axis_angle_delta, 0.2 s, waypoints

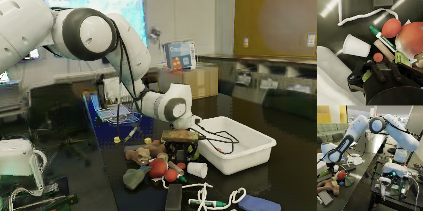R 638 265 23, -1 1 -100, -80 60 2, 43. Camera 268 -431 528, 36 89 -30, 92 -39 -7

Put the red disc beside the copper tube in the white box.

position: 0.1 -0.2 -0.9; rotation: -0.56 -0.78 -0.29 0.9; gripper: 4.2
